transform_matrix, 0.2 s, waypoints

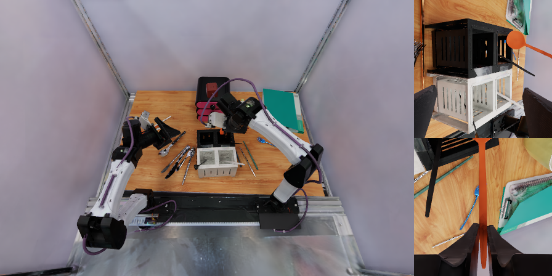R 288 -127 248, 40 4 -92, 91 -10 40, 7. L 259 175 234, 69 -59 -43, 0 -58 81, 84. Camera -183 6 943, 52 2 -86, 0 -100 -2
right matrix: 0.080 0.913 0.401 0.288 0.994 -0.104 0.038 -0.127 0.076 0.395 -0.915 0.248; gripper: 0.007
left matrix: 0.725 0.005 0.689 0.259 0.562 -0.583 -0.587 0.175 0.399 0.812 -0.425 0.234; gripper: 0.084

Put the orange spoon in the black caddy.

right matrix: 0.189 0.851 0.490 0.258 0.982 -0.168 -0.086 -0.127 0.009 0.497 -0.868 0.272; gripper: 0.000
left matrix: 0.724 0.004 0.689 0.259 0.561 -0.583 -0.587 0.175 0.400 0.812 -0.424 0.235
